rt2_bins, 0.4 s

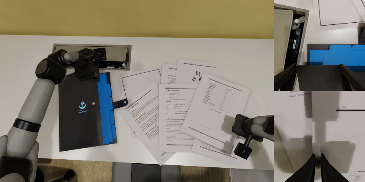R 342 -356 43, -2 -1 -100, 39 92 -1, 8. L 554 222 121, 9 -39 -91, -98 -19 -1, 65. Camera 259 10 801, 29 6 -95, 5 -100 -5

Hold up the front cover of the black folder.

0 125 124 130 130 128 151 255 123 153 167 78 118 129 100
